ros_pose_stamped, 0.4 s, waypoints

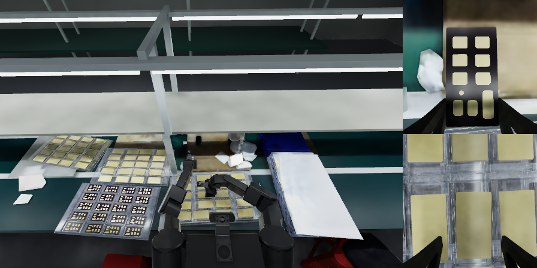R 407 35 112, 1 39 -92, 100 0 1, 63. L 639 145 100, 52 -6 -85, -2 -100 5, 53. Camera -118 76 1256, 68 -1 -73, -3 -100 -1
right_pose: {position: {x: 0.4072, y: 0.0346, z: 0.1119}, orientation: {x: -0.694, y: -0.692, z: -0.143, w: 0.138}}
right_gripper: {position: 0.0626}
left_pose: {position: {x: 0.6386, y: 0.1451, z: 0.1000}, orientation: {x: 0.962, y: -0.004, z: 0.271, w: 0.028}}
left_gripper: {position: 0.0527}

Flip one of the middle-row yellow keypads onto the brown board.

right_pose: {position: {x: 0.4110, y: 0.0330, z: 0.0878}, orientation: {x: -0.699, y: -0.689, z: -0.135, w: 0.135}}
right_gripper: {position: 0.0635}
left_pose: {position: {x: 0.6480, y: 0.1542, z: 0.0440}, orientation: {x: 0.969, y: 0.000, z: 0.248, w: 0.003}}
left_gripper: {position: 0.0456}
